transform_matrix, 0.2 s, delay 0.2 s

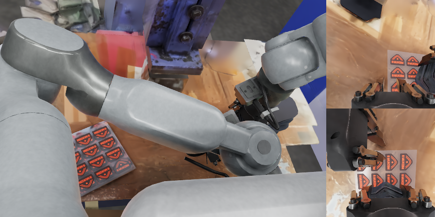R 362 -239 29, 5 -15 -99, 94 34 0, 61. L 331 -173 19, 47 -22 -85, 31 -87 39, 28. Camera -6 192 714, 52 -29 -81, -16 -96 24
right matrix: -0.340 0.939 0.051 0.362 0.927 0.344 -0.149 -0.239 -0.157 -0.003 -0.988 0.029; gripper: 0.061
left matrix: 0.824 0.309 0.475 0.331 0.451 -0.866 -0.217 -0.173 0.344 0.393 -0.853 0.019; gripper: 0.028

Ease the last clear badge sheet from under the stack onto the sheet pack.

right matrix: -0.340 0.939 0.052 0.362 0.927 0.344 -0.149 -0.239 -0.158 -0.003 -0.987 0.029; gripper: 0.060
left matrix: 0.820 0.314 0.478 0.333 0.456 -0.863 -0.216 -0.174 0.344 0.395 -0.851 0.012; gripper: 0.029
